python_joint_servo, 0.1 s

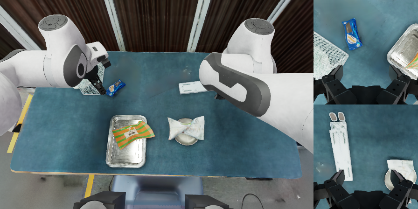R joints 0 6 0 -129 1 135 40, 533 -243 191, 0 1 -100, -100 -9 0, 85. L joints 5 5 -5 -130 0 135 9, 529 250 194, 0 -1 -100, -80 -60 1, 85. Camera 198 -11 831, 36 2 -93, 3 -100 0
right.servo_j([0.003, 0.102, 0.006, -2.251, 0.015, 2.354, 0.696])
right.gripper.move(0.085)
left.servo_j([0.090, 0.081, -0.084, -2.266, -0.008, 2.353, 0.149])
left.gripper.move(0.085)

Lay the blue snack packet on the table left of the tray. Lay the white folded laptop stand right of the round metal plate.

right.servo_j([0.006, 0.284, 0.010, -2.102, 0.001, 2.382, 0.666])
left.servo_j([0.077, 0.261, -0.074, -2.114, 0.027, 2.376, -0.008])
